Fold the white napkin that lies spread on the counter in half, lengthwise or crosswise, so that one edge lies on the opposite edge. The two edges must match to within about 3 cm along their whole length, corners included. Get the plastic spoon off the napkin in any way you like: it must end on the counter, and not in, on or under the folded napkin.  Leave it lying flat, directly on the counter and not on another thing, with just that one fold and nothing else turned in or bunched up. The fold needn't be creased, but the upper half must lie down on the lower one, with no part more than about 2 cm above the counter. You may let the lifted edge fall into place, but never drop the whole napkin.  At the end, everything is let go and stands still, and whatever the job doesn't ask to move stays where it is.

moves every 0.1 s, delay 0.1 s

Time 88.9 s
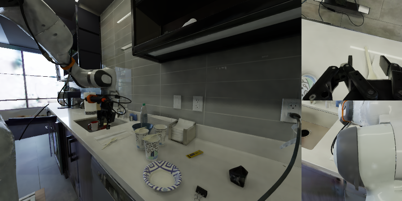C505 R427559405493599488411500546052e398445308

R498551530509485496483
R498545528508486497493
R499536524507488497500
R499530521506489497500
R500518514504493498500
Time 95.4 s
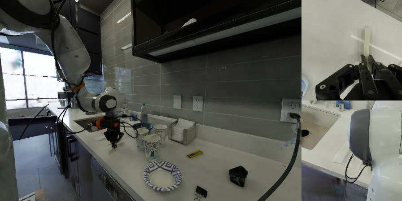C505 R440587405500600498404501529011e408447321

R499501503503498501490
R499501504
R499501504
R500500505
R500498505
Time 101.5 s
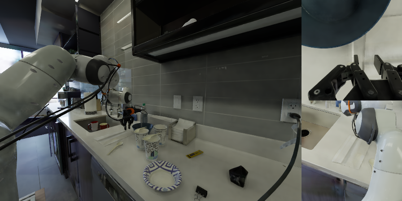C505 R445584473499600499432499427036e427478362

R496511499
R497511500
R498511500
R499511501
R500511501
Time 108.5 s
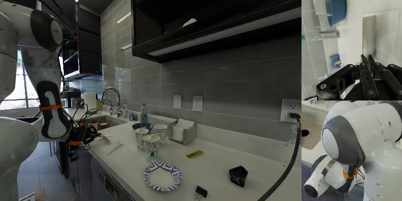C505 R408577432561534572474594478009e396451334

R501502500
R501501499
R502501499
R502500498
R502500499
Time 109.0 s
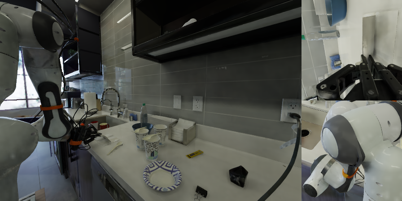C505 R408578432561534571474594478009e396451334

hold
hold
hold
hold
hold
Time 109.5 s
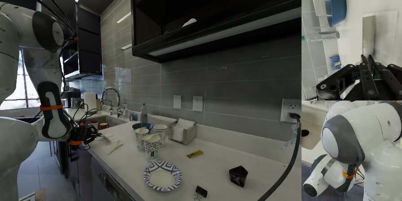C505 R409578432562535571474594477009e396451334

hold
R499499499500499500517
R498499498500499500517
R495499494500499500516
R491498489500500500507
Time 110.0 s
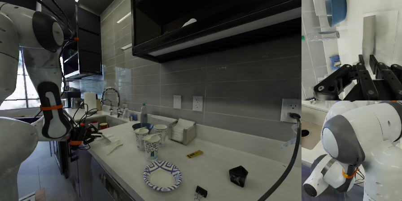C505 R408578432561535571474594477026e396451334

R484495479
R478490471
R483488474
R487472477502498498500
R492459481503498498500
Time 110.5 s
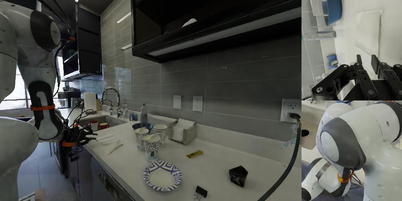C505 R402579427562537570472593476026e394450331

R496451485503499499500
R497448488
R498460490
R499474490
R500487490
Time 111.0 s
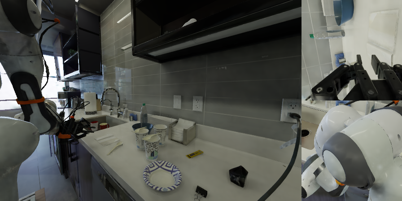C505 R400564425562534570474594478026e393446317

R499496490
R499499492
R498499493
R498497495
R499496496
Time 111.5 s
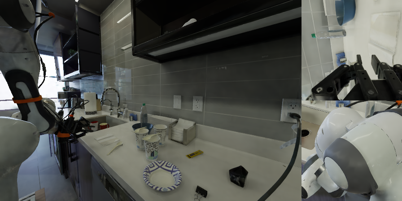C505 R400564423562534571474594477026e392446314

R501497498
R502499499
hold
hold
R500502501
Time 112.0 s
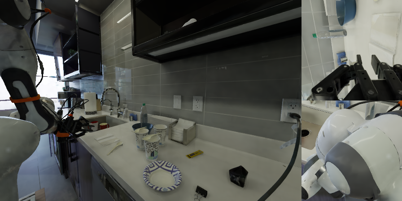C505 R401562422561534571474594478026e392445311

R499502502
R499502502
R499502502
R499502502
R499502502
R499502502
R499502502
R499502502
R499501502
R499501502
R499500502
R499499502
hold
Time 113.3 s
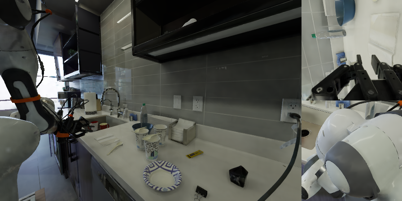C505 R400563422561535571473594478026e392445312

hold
hold
hold
hold
hold
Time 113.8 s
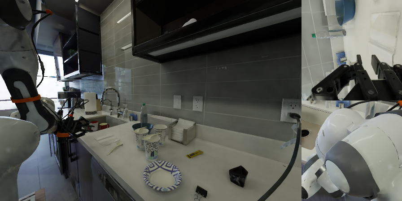C505 R400563423561535571473594478026e392446312

hold
hold
hold
hold
hold
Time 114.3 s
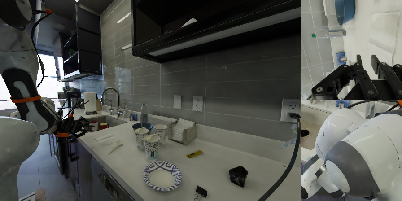C505 R400563423561534571473594478026e392446312

hold
hold
hold
hold
hold
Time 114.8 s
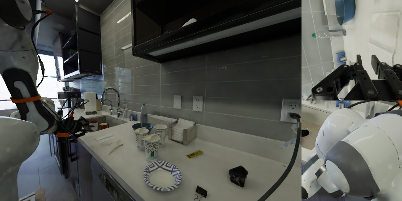C505 R400563423561534571473594478026e392446312

done
